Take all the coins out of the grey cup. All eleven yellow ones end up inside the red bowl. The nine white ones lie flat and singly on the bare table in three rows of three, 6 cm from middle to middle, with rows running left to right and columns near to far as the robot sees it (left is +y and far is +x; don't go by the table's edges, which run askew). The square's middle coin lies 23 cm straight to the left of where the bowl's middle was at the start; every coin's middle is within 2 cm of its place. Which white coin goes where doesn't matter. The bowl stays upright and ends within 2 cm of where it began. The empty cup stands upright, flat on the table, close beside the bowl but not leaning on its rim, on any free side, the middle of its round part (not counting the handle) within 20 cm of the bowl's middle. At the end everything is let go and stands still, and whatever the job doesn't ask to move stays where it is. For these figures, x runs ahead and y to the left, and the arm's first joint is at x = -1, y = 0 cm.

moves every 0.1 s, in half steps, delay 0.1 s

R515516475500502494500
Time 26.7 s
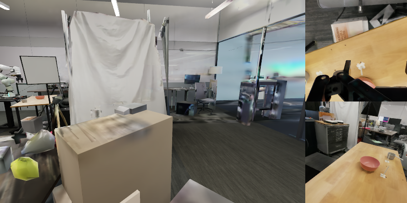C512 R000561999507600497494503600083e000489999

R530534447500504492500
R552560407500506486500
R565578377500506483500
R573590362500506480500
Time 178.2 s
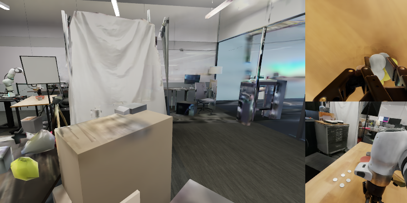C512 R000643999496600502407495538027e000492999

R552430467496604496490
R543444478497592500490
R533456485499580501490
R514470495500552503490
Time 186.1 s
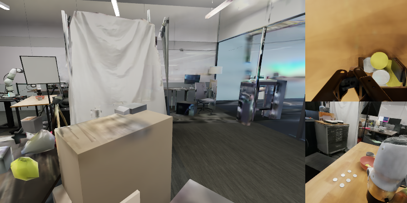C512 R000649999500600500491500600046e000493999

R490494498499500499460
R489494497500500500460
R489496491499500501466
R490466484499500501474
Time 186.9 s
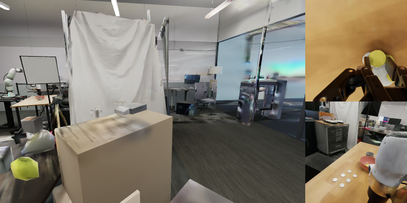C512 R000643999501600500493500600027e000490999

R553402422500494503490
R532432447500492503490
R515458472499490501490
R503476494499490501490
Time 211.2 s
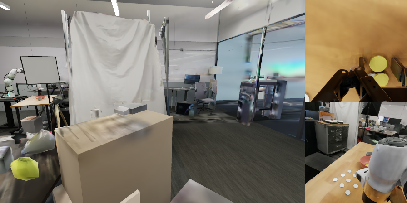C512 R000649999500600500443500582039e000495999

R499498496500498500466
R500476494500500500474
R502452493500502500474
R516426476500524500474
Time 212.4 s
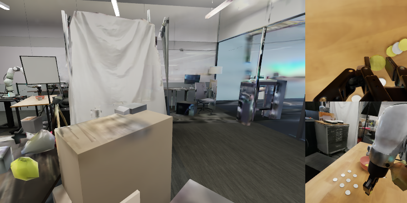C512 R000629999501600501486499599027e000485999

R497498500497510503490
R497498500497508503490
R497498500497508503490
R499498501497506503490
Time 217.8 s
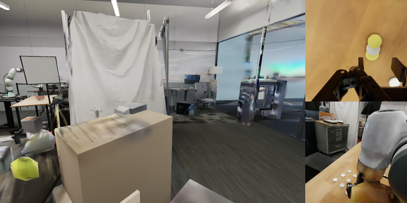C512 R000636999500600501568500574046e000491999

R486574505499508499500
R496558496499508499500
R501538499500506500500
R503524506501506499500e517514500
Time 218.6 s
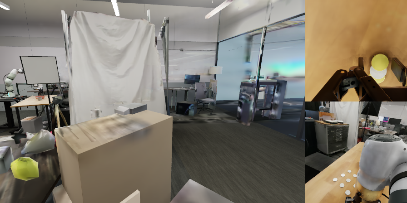C512 R000648999500600500570500572046e000497999

R500510503
R500508503
R500508503
R499508501
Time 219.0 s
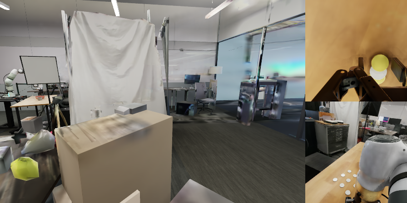C512 R000648999500600500570500572046e000497999

R499506501
R500504500
hold
hold
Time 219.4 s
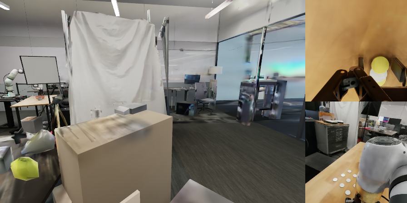C512 R000649999500600500571500571046e000498999

hold
hold
hold
hold
R499500499500500500460
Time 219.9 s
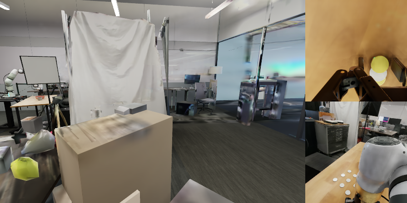C512 R000649999501600500571500571046e000498999

R499500499500500500460
R499500499500500500460
R499498499500500500466
R496470496500500500473
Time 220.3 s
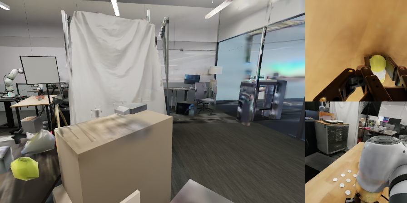C512 R000649999501600500571500571027e000497999

R497442494500500500473
R511408473499500501473
R520380448
R521382435
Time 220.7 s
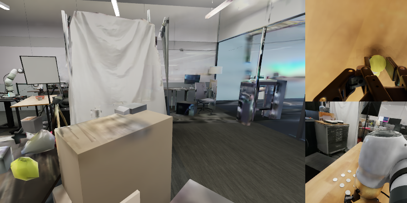C512 R000644999502600500571499571027e000495999

R516396432
R500432450
R485462467501496504490
R476484484501494504490
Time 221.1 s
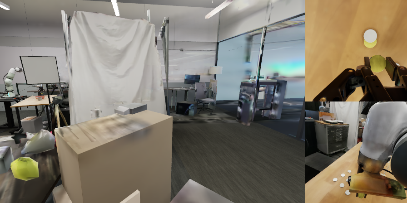C512 R000630999502600500573498569027e000489999

R473492489500492506490
R478492491500492506490
R480490494500494503490
R483488494
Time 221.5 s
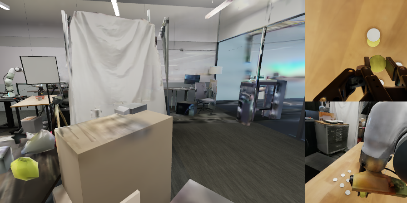C512 R000630999501600499572499570027e000488999

R486488497
R492492497
R496496498
hold
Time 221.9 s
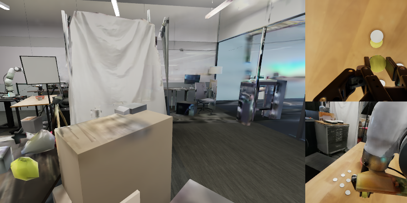C512 R000628999501600500571500571027e000486999

hold
R503504503
R503502503
R503502503
R503502503
R503502503
R503502503
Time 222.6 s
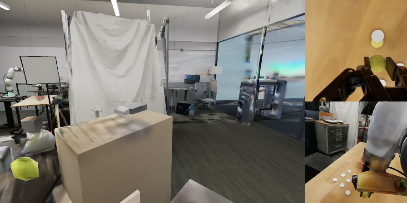C512 R000628999501600500571500571027e000486999

R503502503
R520502478
R537500451
R562498414
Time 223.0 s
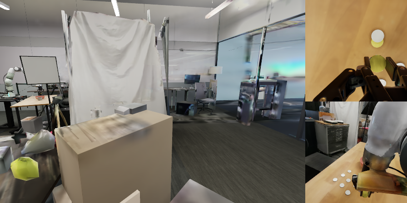C512 R000628999501600500571500570027e000486999

R581496385
R594496367
R598496362
R600498367
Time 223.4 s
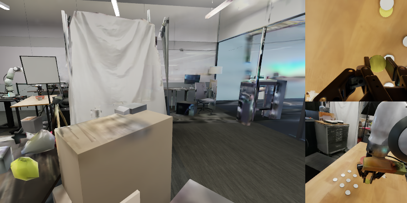C512 R000626999501600500571499570027e000487999

R599502370
R601504371
R601506371
R602506370
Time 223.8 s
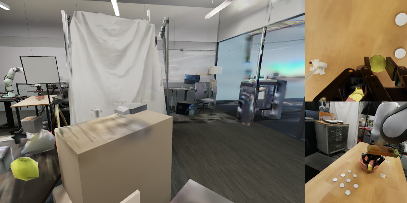C512 R000624999501600500571499570027e000489999

R604506368500498503490
R604518371
R602530372
R582570403
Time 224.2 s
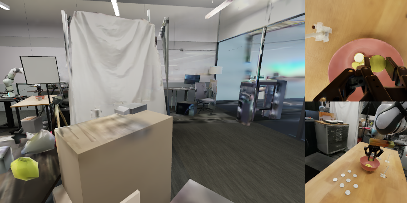C512 R000623999501600500571499570027e000495999

R563606432
R542618469
R531614489
R526580498
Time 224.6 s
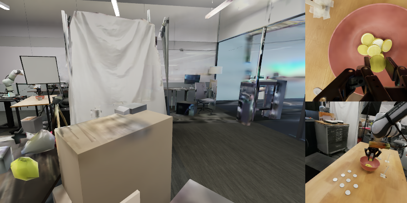C512 R000634999499600500571501570027e000505999

R523546498
R520520495502500496514
R519508493503500497513
R516506493503500497513
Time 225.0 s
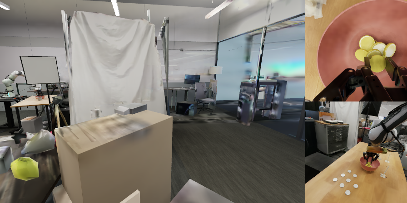C512 R000641999499600499571501571030e000510999

R510508493501500499507
R506478494
R501448499
R487408521
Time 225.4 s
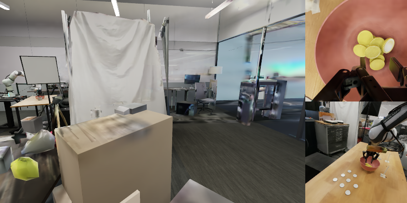C512 R000640999500600500571500571040e000510999

R466376540
R431398582
R398432611497500506500
R372476630494502506500
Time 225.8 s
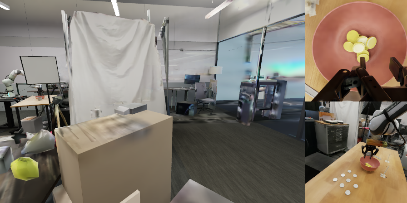C512 R000627999502600503569496572040e000504999

R364502635491504505500
R364512632491504503500
R368510628493506501500
R372506624493506501500
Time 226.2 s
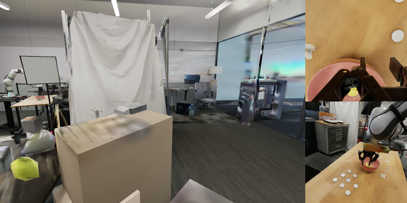C512 R000629999500600503569498572040e000496999

R377502623494506500500
R378502624494504500500
R381502624494504500500
R381504624494504500505
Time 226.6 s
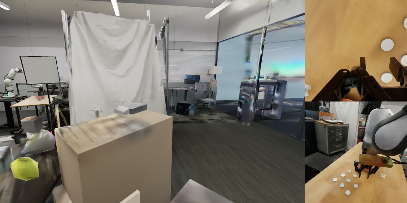C512 R000632999499600502569499572040e000493999

R384504624496504498505
R394524612496504498505
R403542598494504497500
R431560558494504497500
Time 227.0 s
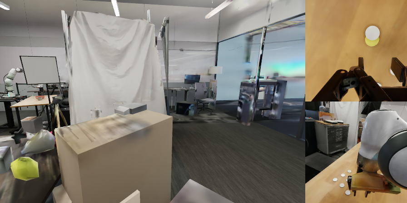C512 R000635999499600502569499572046e000492999

R458576526494504497500e519532529
R480566500493506498500e525530518
R493548487494506500500
R499528487496504498500
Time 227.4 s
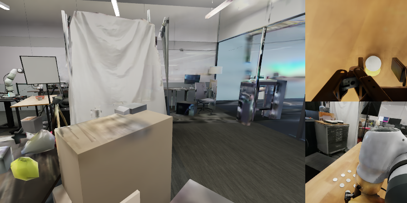C512 R000645999499600502569499572046e000495999

R500514494
R499508499
R496508501
R496506501
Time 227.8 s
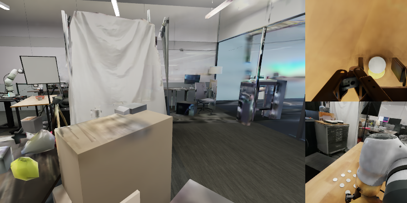C512 R000648999499600502570499571046e000497999

R496506498
R497504497
R497502497
R497500497
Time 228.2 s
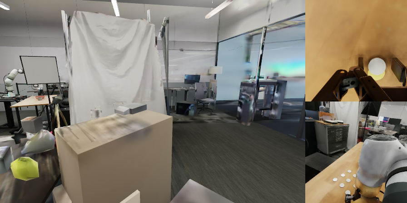C512 R000649999500600502570499572046e000498999

R496500498
R496500498
R496500498
R496500498
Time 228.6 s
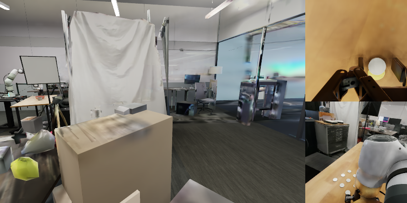C512 R000649999500600500570500571046e000498999

R497500497
R497500497
R497500497
R497500497
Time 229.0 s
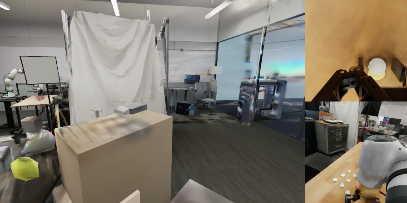C512 R000649999500600500570500571046e000498999

R497498497500500500460
R499498499500500500460
R499496499500500500460
R500496500500500500466
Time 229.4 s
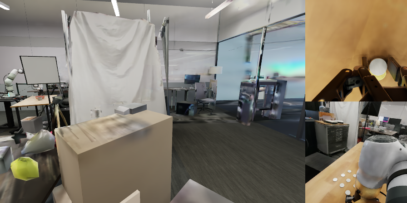C512 R000649999500600500571500571031e000498999

R496468496500500500473
R496446496500500500473
R509414480500500500473
R518392464
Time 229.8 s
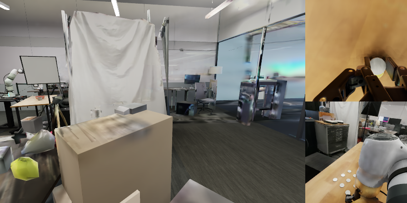C512 R000647999501600500570499571027e000496999

R521394452
R518408450
R505438462
R494464476500496506490
